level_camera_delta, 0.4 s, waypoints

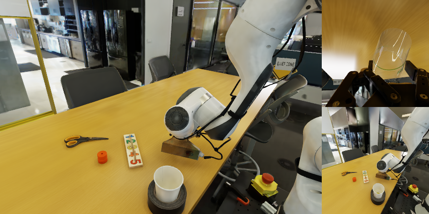R 135 457 664, 23 65 72, -95 0 30, 69. Camera 516, 2 44 90, 100 -5 0

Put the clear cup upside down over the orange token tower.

R494519504501501500499
